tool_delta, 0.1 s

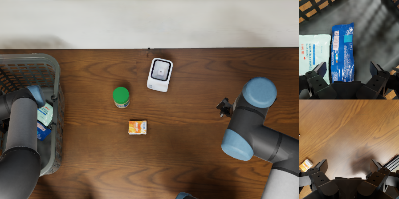R 267 1063 285, 2 100 0, 75 -2 -67, 85. L -498 1317 360, 20 96 -20, -55 -6 -83, 85. Camera 1412, 0 95 32, 100 0 0

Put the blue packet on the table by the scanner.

R500500500 L500501503500501500501
